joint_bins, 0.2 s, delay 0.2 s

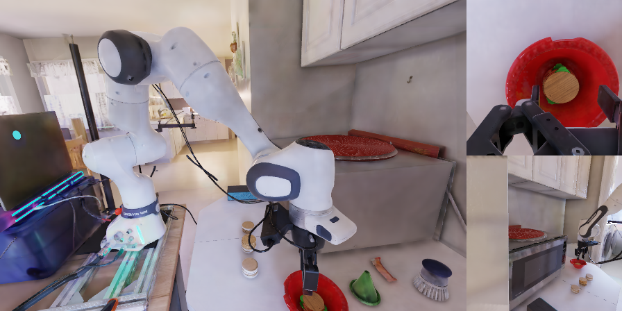R joints -47 25 17 -122 -15 146 0, 503 -292 90, 1 -2 -100, 30 95 -2, 64. Camera 320 -645 523, 5 96 -28, 100 -6 -5

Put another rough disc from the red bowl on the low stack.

128 128 128 127 128 128 127 186
